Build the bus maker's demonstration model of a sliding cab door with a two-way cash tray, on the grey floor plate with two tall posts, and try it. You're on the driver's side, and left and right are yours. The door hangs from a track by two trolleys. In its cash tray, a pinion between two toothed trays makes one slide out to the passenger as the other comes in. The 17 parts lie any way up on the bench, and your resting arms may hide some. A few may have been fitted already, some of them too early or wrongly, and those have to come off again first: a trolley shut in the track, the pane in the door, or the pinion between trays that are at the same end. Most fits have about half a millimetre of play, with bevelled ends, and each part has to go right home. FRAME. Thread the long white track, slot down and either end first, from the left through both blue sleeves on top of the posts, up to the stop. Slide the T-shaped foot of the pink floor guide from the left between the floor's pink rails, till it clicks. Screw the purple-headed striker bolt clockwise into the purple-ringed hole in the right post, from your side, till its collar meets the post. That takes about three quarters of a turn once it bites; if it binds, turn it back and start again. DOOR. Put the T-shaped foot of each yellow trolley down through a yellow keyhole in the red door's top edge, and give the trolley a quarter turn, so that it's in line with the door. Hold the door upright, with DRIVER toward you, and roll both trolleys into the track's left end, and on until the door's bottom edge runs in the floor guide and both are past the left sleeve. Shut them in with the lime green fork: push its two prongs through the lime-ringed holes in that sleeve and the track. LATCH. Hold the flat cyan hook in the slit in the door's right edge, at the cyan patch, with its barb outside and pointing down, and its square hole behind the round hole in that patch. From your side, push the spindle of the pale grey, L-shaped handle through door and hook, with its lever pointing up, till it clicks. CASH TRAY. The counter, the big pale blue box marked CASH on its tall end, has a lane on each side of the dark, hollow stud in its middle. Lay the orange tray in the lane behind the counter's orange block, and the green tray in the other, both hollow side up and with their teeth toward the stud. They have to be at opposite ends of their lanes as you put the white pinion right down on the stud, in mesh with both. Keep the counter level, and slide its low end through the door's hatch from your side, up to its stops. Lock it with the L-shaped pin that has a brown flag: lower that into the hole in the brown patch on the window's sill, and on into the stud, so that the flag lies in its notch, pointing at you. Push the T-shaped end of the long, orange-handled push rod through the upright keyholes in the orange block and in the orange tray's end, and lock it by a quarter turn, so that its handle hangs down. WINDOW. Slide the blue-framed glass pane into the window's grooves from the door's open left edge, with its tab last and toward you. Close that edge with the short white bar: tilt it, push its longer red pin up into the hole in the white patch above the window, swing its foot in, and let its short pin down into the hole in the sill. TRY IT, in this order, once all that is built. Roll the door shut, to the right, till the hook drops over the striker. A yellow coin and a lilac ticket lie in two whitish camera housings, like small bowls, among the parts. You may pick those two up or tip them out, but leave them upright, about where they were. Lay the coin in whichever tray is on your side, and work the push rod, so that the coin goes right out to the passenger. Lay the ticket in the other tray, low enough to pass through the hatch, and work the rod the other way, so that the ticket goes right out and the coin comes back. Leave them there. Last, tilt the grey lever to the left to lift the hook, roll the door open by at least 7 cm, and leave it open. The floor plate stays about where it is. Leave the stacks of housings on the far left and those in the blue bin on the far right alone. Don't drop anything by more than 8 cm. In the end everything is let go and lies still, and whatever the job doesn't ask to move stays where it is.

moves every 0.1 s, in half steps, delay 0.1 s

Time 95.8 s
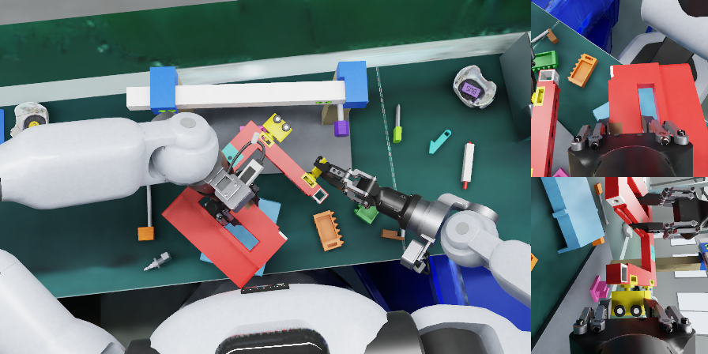C580 R523785304416531545476405520045e641707224 L493786282528593478432502427044e392677278

R497500492476498474490
R498500494476498474490
R498500494476498472490
R498500496476498472490
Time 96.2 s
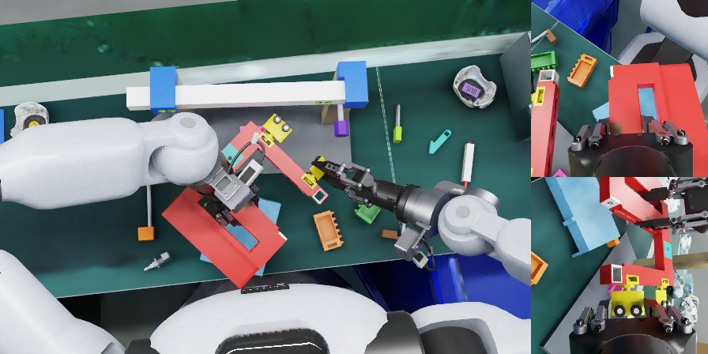C580 R523786304423551538461415535045e642696234 L493786281528593477432502427044e392677278

R498500496476498472490
R500498500476500474490
R500498502476500474490
R500498502476500474490
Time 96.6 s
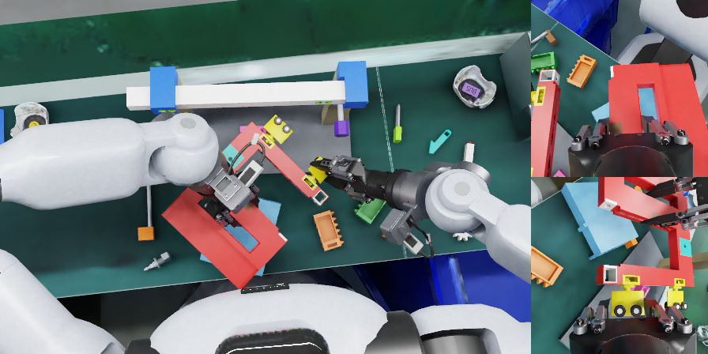C580 R524786303438574525443435551045e640711232 L493786281528593477432502427044e392677278

R498498502476500474490
R496498500476500474490
R496498500476500474490
R496500500476500474490
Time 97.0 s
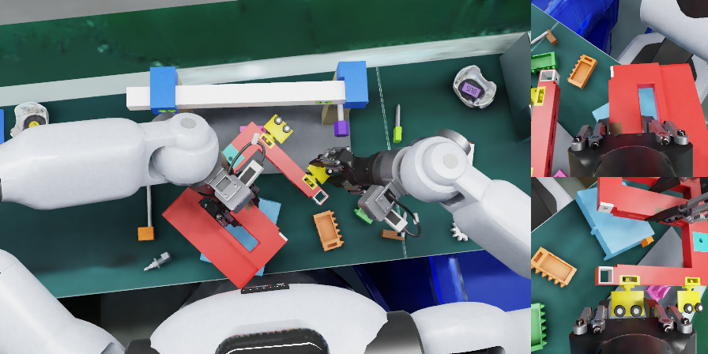C580 R525786303454588511433457560045e632729244 L493785281528593477432502427044e392677278

R498500500476500476490e460514610
R498500500477500478490e484452613
R500500500479500479490
R502500500483500483490
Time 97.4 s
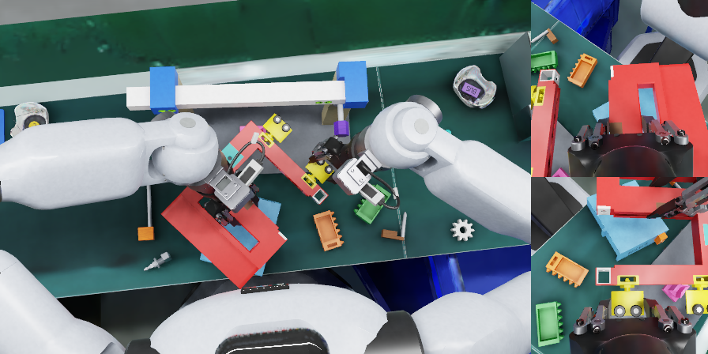C580 R525786303469595497428479566045e626729262 L493785281528594478432502427044e392677278

R502500500487500489490e492446558
R502500500494500494490
hold
L500500496
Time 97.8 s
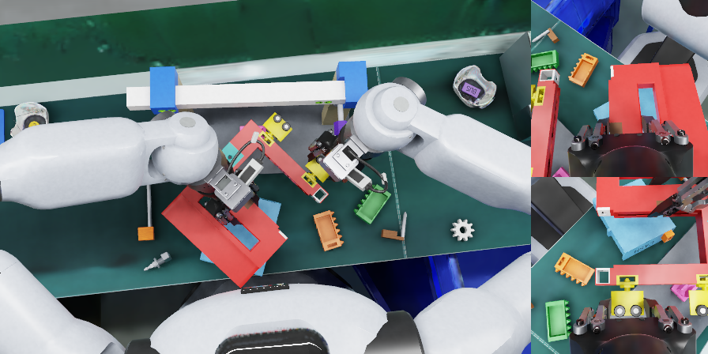C580 R525786303474596493427486567045e625722271 L493785282528594478432503426044e392677278

R498502494 L500500496
R500500500 L500500496
L500500496
hold
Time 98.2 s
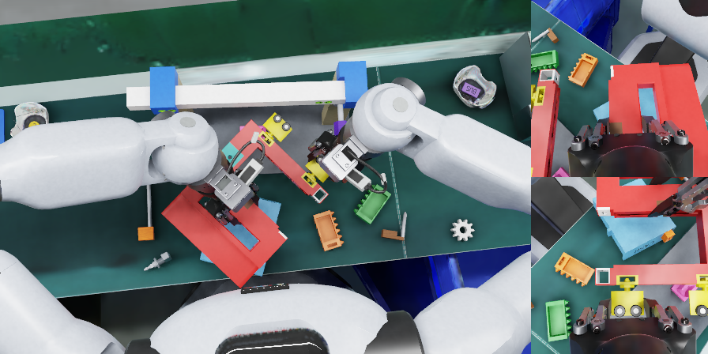C580 R525786303474596492427486566045e625722272 L493785282528594478432503427044e392677278

hold
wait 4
R500500500502500500515
R500500500502500500515
R500500500500500500513
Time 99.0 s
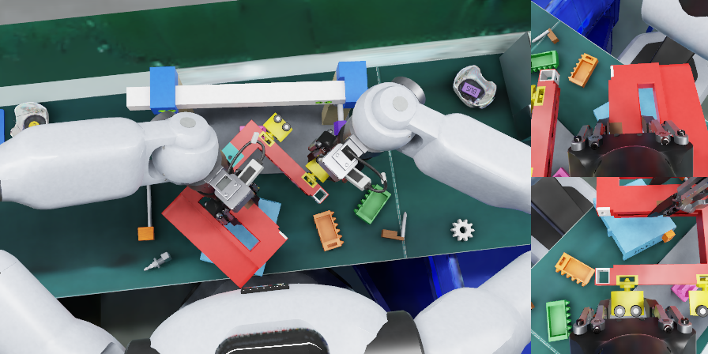C580 R525786303474596492427486566055e625722272 L493785282528594478432503427044e392677278

hold
hold
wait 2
R504486502
R508470503
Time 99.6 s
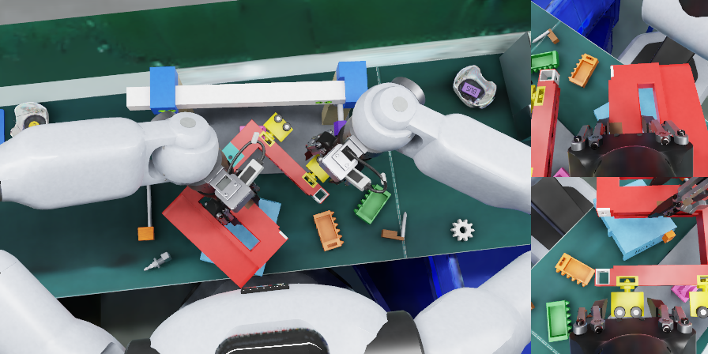C580 R525786303475596492427486567058e625721271 L493785282528594478432503427044e392677278

R528454506500506502500
R546448501500512504500
R572450501498520504500e555428432 L506498498504506498490
R586456500496524506500e558416412 L512494499508514497490
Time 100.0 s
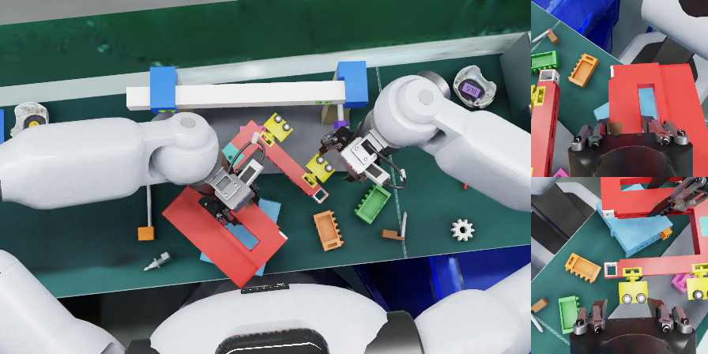C580 R534776303471595492433486573058e632711263 L493785282528594478431504428044e392676278

R602466499498526504500 L520488501516524495490
R608472497498524502500 L526484504521528493490
R604476497500520498500 L528482502521528493490
R600478505500518496500 L526484502519528493490
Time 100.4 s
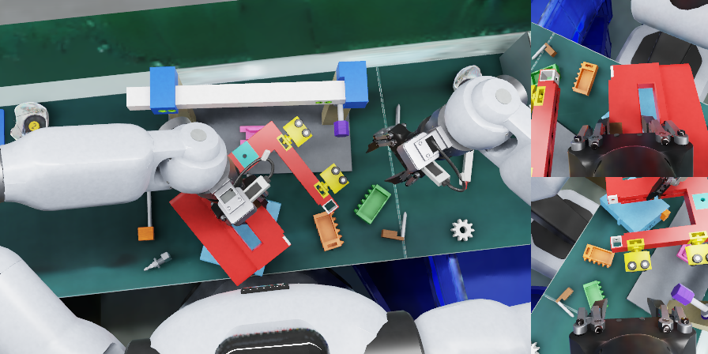C580 R552771302468595495445486582058e640698246 L497783282528595484421513440044e394675279

R588480506502512494500 L526484502519526493490
R582480510502510494500 L524486502516522495490
R547490509502500494500 L520486501514520495490
R523502516502492494500 L518488503512516495490
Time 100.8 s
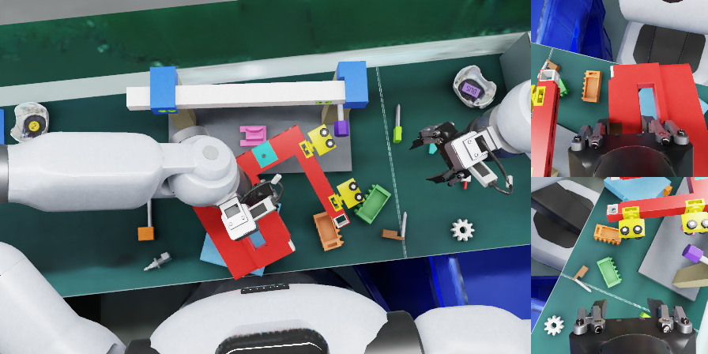C580 R569767303472596498450487586058e642689233 L501781281529595490412522457044e397672281

R507508515502488496500 L516490503510514497490
R507508517502488496500 L516490503510516497490
R485530515500484498500 L520488505514518495490
R461554513500482500500 L522486504517520493490
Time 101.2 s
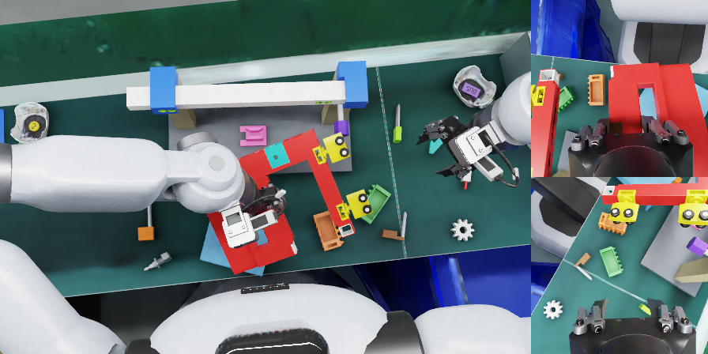C580 R570770307476597497441488580058e642692237 L504779282530595494408527471044e399670282

R462552503498486502500 L524484500519526493490
R472538500496490502500 L526484502519528493490
R488518503e495522518 L530484502521528493490
R496508500 L530484504521530493490e518478505
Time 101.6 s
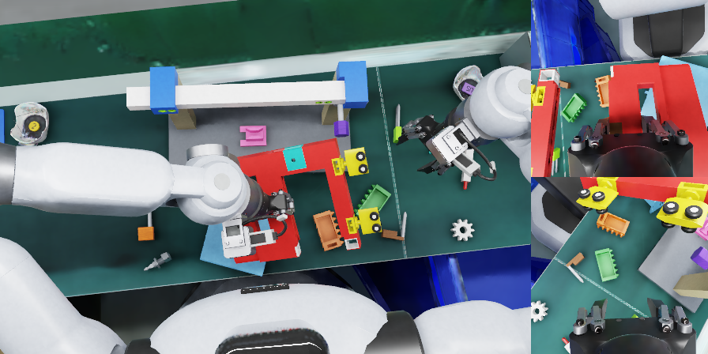C580 R565778307475597494436488576058e641697244 L508777282533594500406533490044e400668282

L530486500521532491490
L528488504521530493490
L526490500521530493490
L528490502523530494490
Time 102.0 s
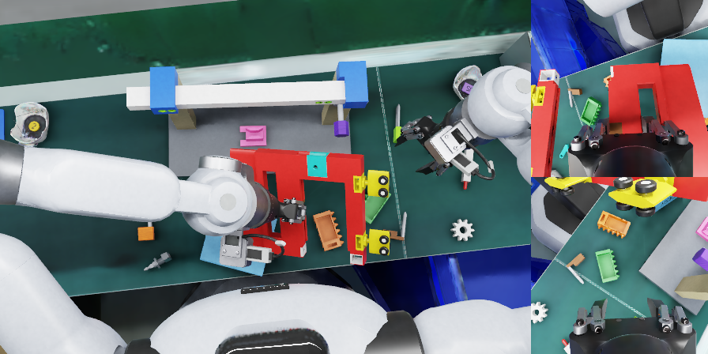C580 R565778307475597493435489576058e641698244 L515774282539592506409537520044e404665284

L526492500521530493490
L528492498521530493490
L528494500521530491490
L528494498521530491490
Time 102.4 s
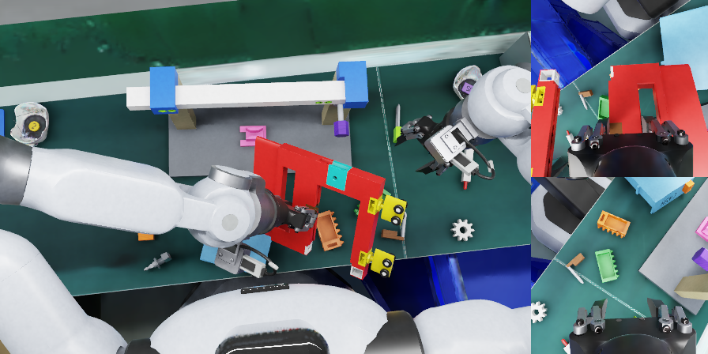C580 R564778307475597493435489575058e641698245 L520773282545589510417537542044e406663285

L526496500521528493490e518488507
L528496500519530493490e522486508
L528498502521530493490
L528498506521530493490
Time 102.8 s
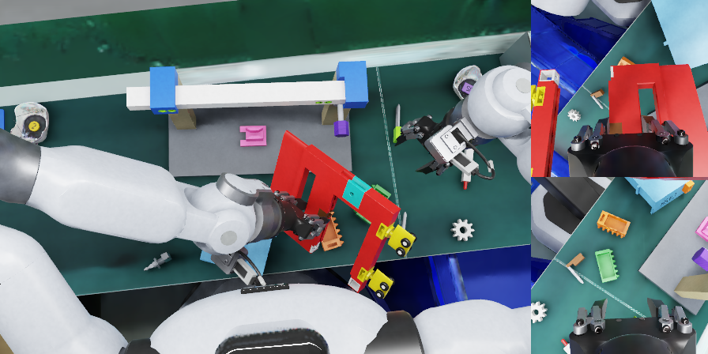C580 R564778307475597493435489575058e641698245 L526772281552584513433532567044e409662286

L528500502521530493490
L528500504521528493490
L528500502521528493490
Re500488502 L528500504521530493490
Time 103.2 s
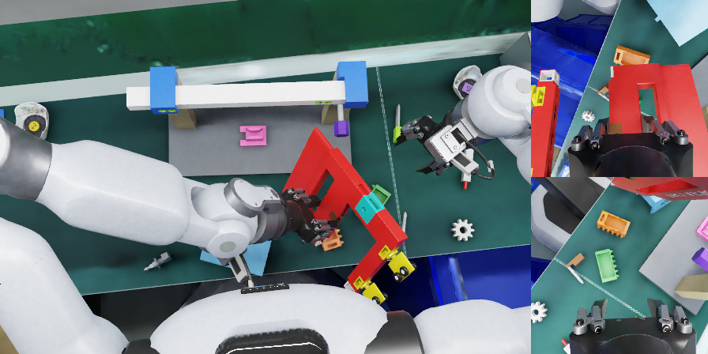C580 R564778307475597493435488575058e641698245 L531772281558580513449524582044e412661288

Re500488502 L528502502519530493490
L528502504519528491490
L528502504521528491490
L528500504521528491490
